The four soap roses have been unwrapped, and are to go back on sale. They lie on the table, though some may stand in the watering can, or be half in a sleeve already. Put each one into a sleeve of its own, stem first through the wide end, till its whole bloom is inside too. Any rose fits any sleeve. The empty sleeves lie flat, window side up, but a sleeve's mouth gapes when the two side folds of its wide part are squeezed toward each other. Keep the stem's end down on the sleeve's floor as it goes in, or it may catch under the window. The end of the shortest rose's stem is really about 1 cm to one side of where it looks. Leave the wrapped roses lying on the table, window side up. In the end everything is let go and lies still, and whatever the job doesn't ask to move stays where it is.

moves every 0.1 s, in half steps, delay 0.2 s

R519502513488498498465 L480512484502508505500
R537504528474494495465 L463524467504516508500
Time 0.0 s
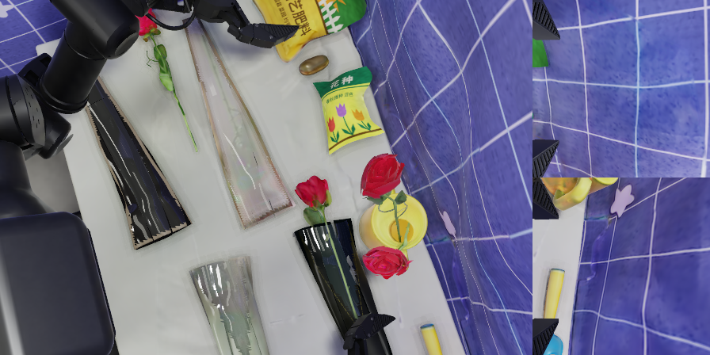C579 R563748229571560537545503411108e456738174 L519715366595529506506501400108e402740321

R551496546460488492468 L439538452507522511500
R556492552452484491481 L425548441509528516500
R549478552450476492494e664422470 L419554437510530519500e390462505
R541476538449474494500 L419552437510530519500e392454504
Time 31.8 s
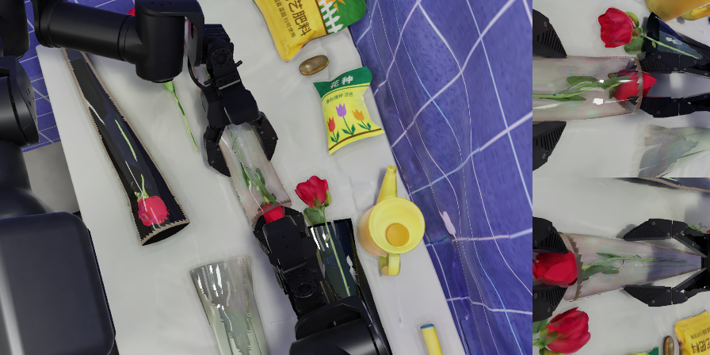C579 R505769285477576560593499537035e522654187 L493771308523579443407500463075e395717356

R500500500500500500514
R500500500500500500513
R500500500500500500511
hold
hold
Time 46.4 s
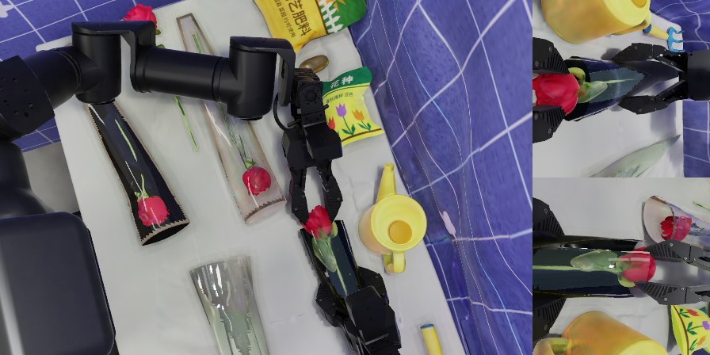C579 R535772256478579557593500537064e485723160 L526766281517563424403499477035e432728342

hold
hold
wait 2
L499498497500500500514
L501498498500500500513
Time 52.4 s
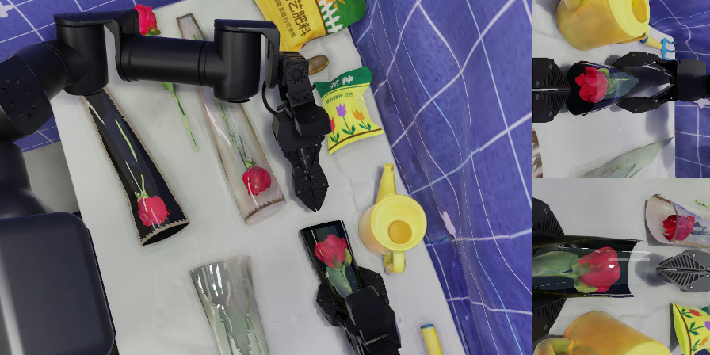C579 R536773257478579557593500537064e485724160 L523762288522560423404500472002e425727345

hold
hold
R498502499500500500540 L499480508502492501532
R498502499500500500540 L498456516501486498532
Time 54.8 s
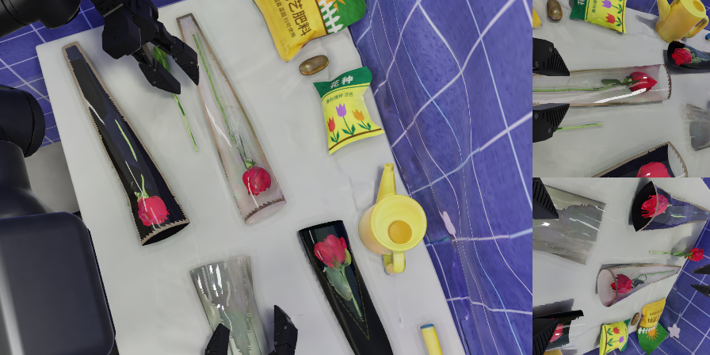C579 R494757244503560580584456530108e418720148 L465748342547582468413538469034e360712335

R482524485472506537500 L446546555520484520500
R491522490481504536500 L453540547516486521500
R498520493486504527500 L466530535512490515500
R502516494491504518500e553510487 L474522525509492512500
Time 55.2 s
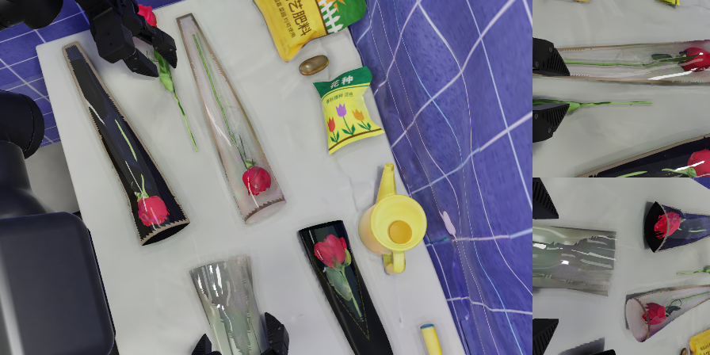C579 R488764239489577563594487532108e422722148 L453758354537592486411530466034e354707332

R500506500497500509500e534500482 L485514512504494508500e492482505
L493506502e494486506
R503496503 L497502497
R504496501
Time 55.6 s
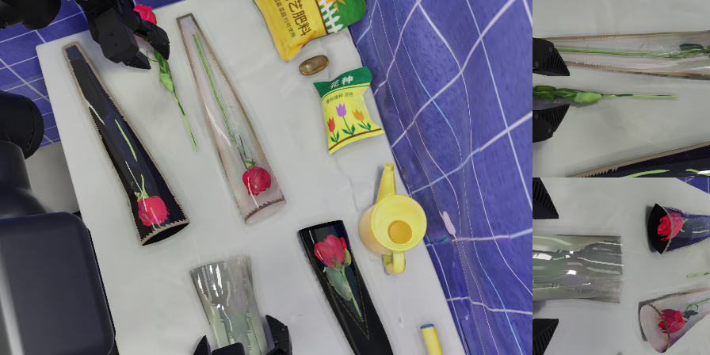C579 R487767238481579558595501531108e430725147 L449761359531595492411526463034e353705332

R503496499
R502498501
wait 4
R496510505 L499514508
R491520512 L499526515
R491534512 L500542517
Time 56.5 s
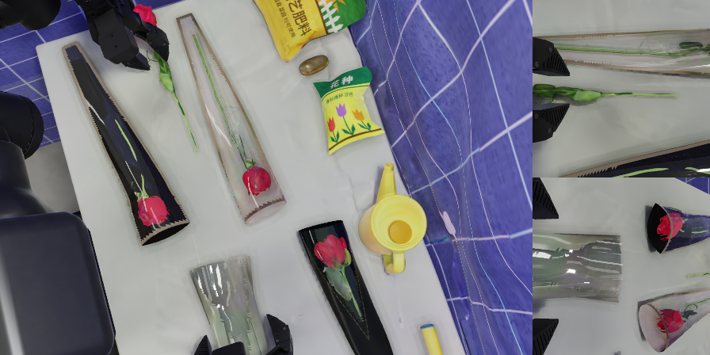C579 R488767238481579558595500531108e430725147 L449762359531595492411526463034e353704333

R490540509500502500500e498492489 L502548518
R492538504e501490485 L505542508
R492534499 L508532503
R496526499 L509522499
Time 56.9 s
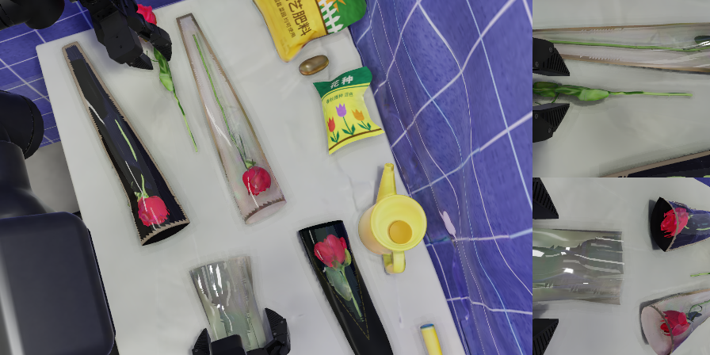C579 R487773240482579559595499530108e430725147 L449770362531595492411526463034e354705334

R496520499 L506518500
R496510499 L504510499
R496506499
R498502499
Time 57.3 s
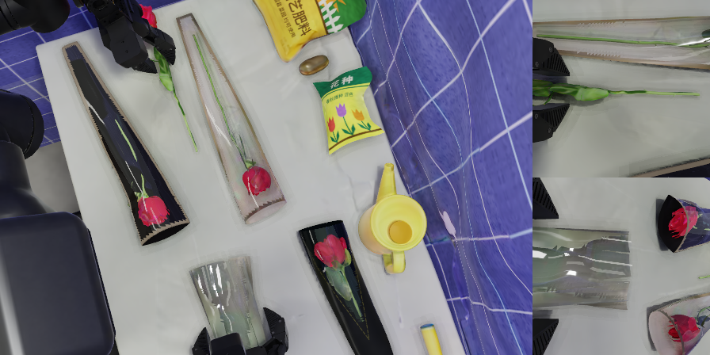C579 R486777240482579559595499531108e430724146 L450774362530595492411526463034e355706335

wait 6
R500500500500500500491 L500500500500502500491
R500498500500500500491 L500500500500502500491
R500498500500500500482 L500500500500500500482
R500498500500500500482 L500502500500500500482
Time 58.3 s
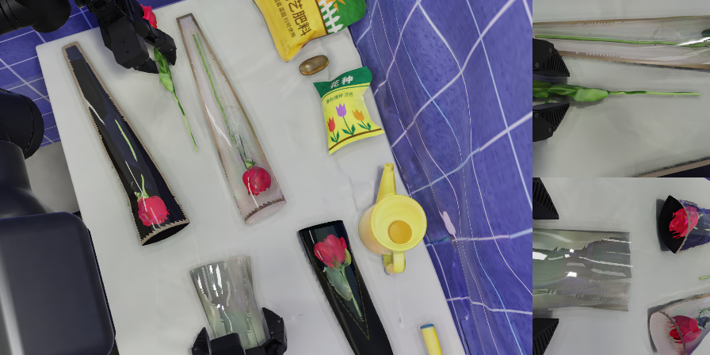C579 R486777240481579558595500531106e430724146 L450774362531595492410526464030e355706335

R500496500500500500482 L500502500500500500484
R500494500500500500482 L500500500500500500488
R501492496499500502482 L500500500500500500491
R502490494499500502482 L500500500500500500494
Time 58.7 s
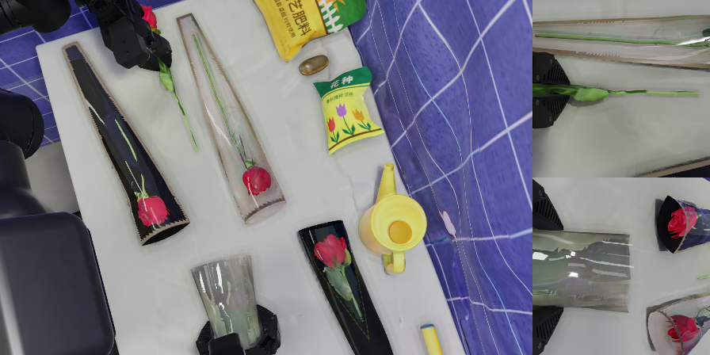C579 R486776240482579559595499531088e430724146 L450774362530595492410526464009e355706335

R502490494500502500482 L501484496
R503490492498502499483 L503470492
R501490492497502501486 L514466462501504498500
R501492492497500501488 L523470432501506496497
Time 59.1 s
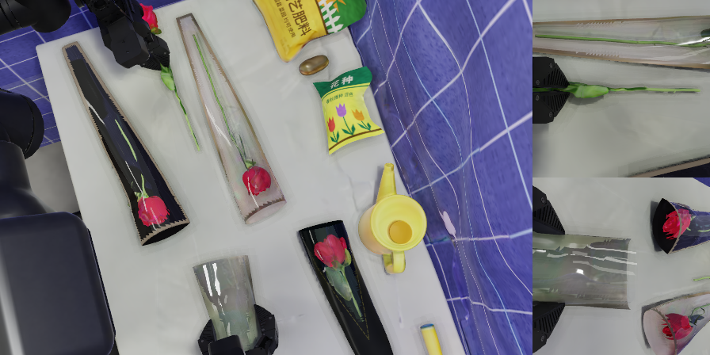C579 R486774240481578559595499531080e430724146 L450774362530595492410525463004e355706335

R500498494497500501491 L529484402501508496497
R500502494497500501493 L532496388499508497497
R501504496498500499493e510494489 L535500379499510497497
R501504496498500499494e511494487 L537498379499510496497
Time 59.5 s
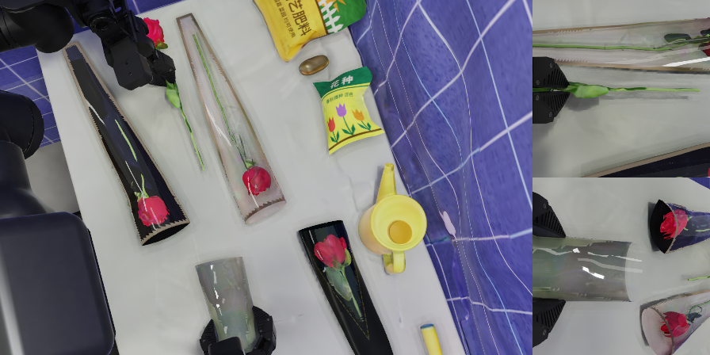C579 R486772240481578559595500530072e430724146 L455768348532595493410528467004e354707332

R501504496498500499504 L534498387498510495497
R501504496 L531498396497510497497
R501500496 L525498420499508497497
R501498496 L519498437497506497497
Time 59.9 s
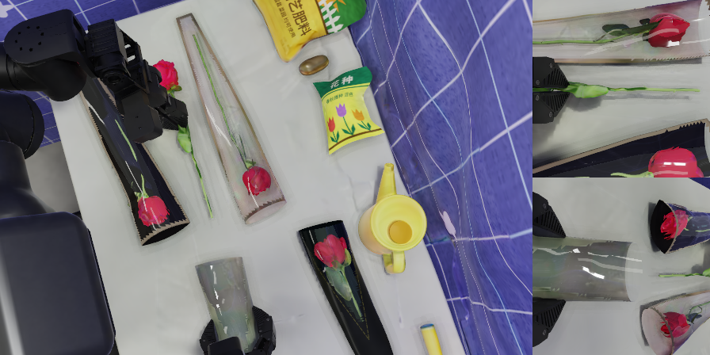C579 R486772240482579559595500530072e431723144 L461769327533594492409529472004e356710331

L508498465
L503498486
hold
hold
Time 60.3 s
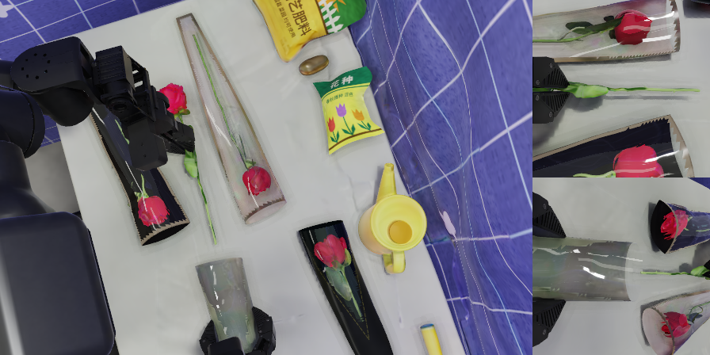C579 R486771239482579559595500530072e431723144 L464769318534593490408531474004e360714332

hold
R501508498 L509494480502504501497
R500516500 L520492463502508501497
R500516500 L528494434501508498497
R499512497 L530500422503506499497
R499510497499502502490 L528506406501506498497
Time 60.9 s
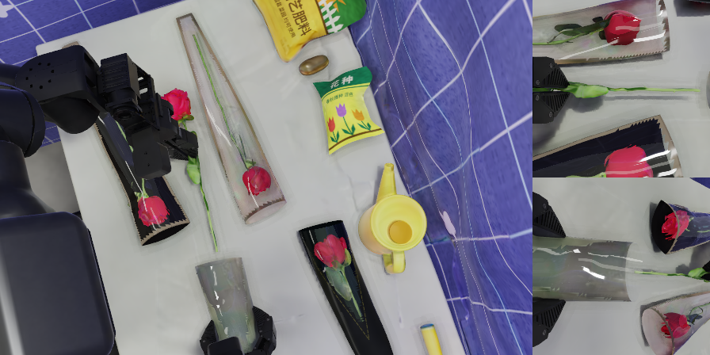C579 R486772240482579559595499531072e431723144 L467768313533594491408531477004e364717333

R499510497 L528510406
R499510497 L523516406
R499508497 L524516409
R499508497 L522516416
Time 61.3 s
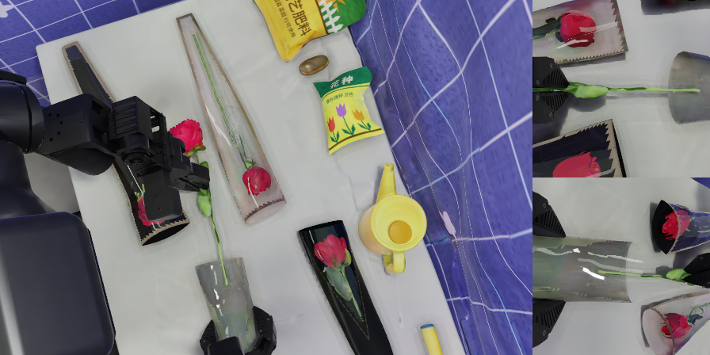C579 R486772240482579559595499531073e431723144 L472769300534594493408532480004e372727327

R499510497 L520514422496502499497
R499510497 L515510442e519516464
R499508497 L510508455e516512480
R499508497 L506504477
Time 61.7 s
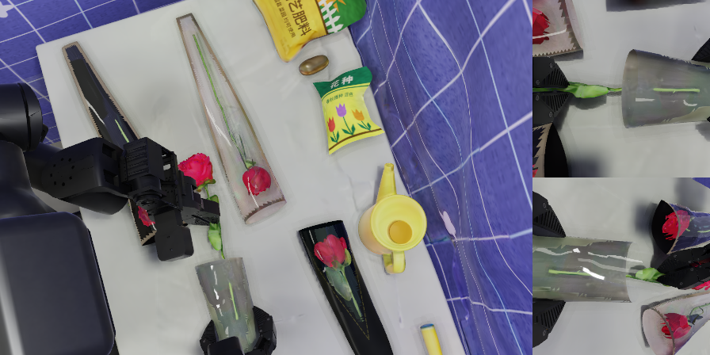C579 R486772240482579559595499531073e431723144 L477772283535593491408533479004e378735313

R499510497 L502504490
R499510497
R499508497
R499508497
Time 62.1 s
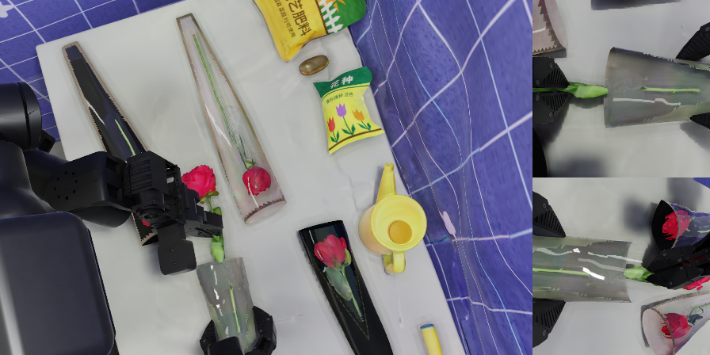C579 R486772240482579559595499531073e431723144 L478773278535593491408533480004e380737310

R499508497
R499508497
R499508497
R499508497
R499508497
R499508497
R499508497
R499508497
R499506497 L500500500498500499515
R499504497 L500500500498500499515
R499504497 L490476505497500501513
R499502497 L481450506496500501506
L492452505476500502500
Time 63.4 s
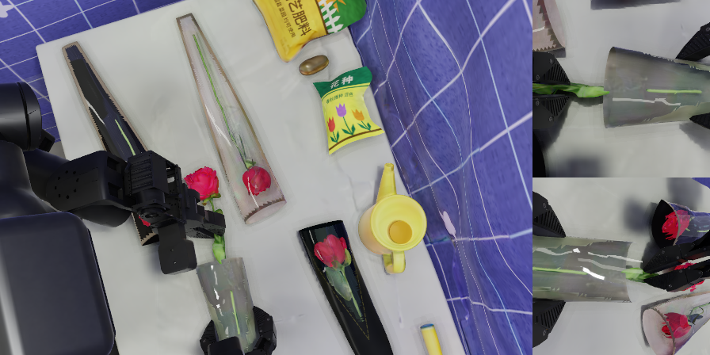C579 R486772240482579559595499531073e431723144 L477772278535593490408532479014e380736311

L501468503455500507500
R499504497 L524458534457500508500
R499504497 L535444555461502509500e552496585
L527440590472502507500e536478600
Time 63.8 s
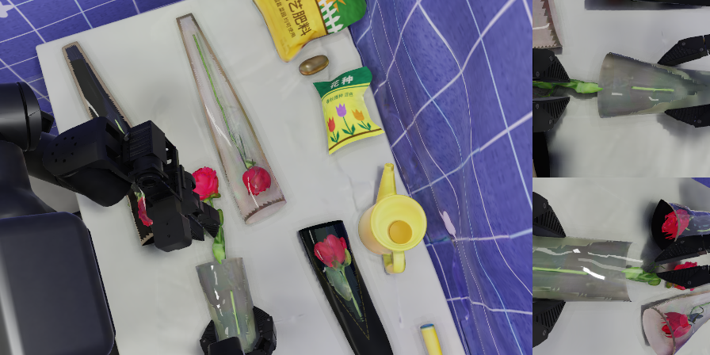C579 R486772239482579559595499530072e431723144 L475764277529590468406521475018e381735317

L510446620485502505500
L485472631487500502500
L467496628483500500500e437452535
L455532607471496502500e429454519
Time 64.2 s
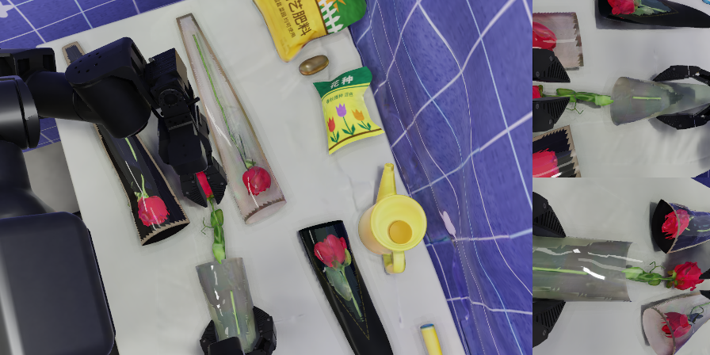C579 R486772239482579559595499530072e431723144 L477754293522583448403510476018e386732332

L457554589463496502500
R499504497 L468566554459496502500
R499504497 L481566529461496501500e495490513
R499504497499500502504 L493552508468496499500e502484530
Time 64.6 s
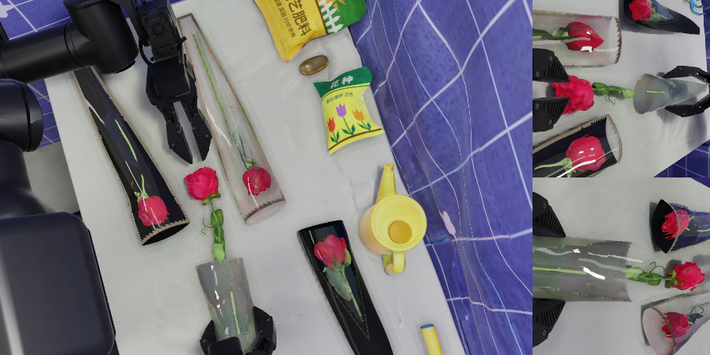C579 R486772239482579559595499530072e431723144 L469759311521569431403505475018e376726334

R499504497 L492544504478498503500
R499504497499500502490 L497522497487500502500
L503506499e503496510
R499504497500500500504 L503498499e498492510
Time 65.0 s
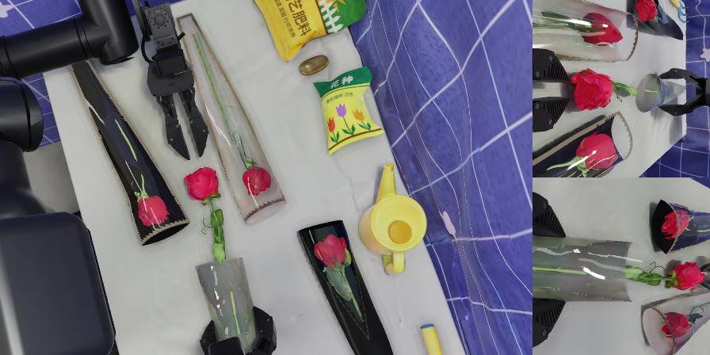C579 R486772239482579559595500531072e431723144 L467769313523554419404500473018e376725336

R499504497
R499504497499502502490
R498504499
R498504499499500502504
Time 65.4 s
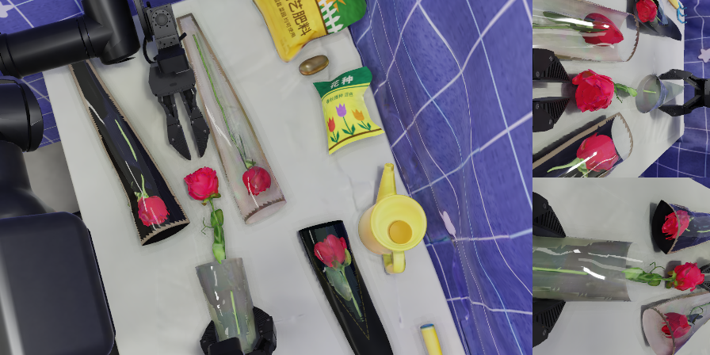C579 R486772239482579559595499531072e431723144 L468769313523553418404500473018e377725337

R498504499
R498504499
R498504499500500500490
R498504499
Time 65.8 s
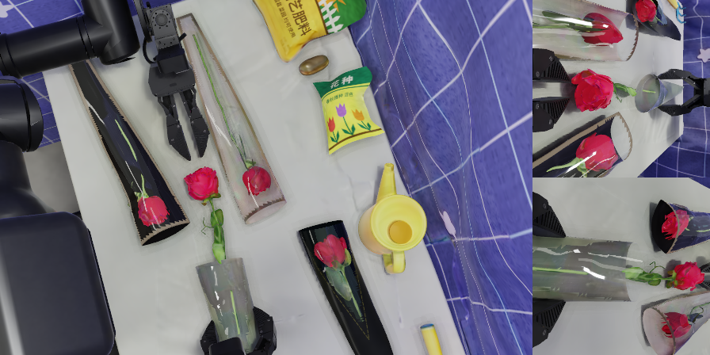C579 R487772239481579559595500531072e431723144 L468769313523553418404500473018e377725338

R498504499500500500504
R498504499
R498504499 L504504484498502499495
R498504499 L507510469494502498495
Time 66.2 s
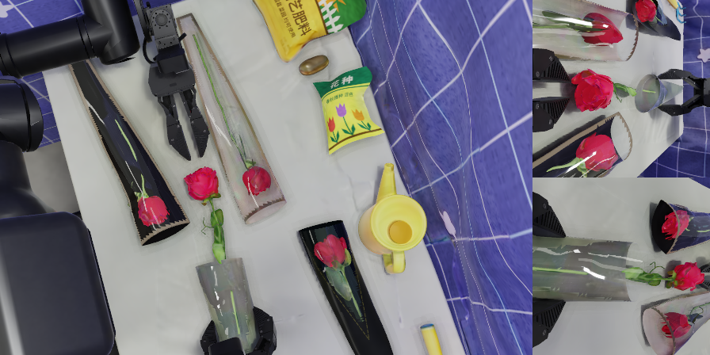C579 R487772239481579559595499531072e431723144 L468769313523553418404500473018e377725338

R498504499 L512510455492502497495e505496510
R498504499499502502490 L514508454492502497500e505492517
R498504499 L512506443496504501500
R498504499500500500504 L519502430496504501500
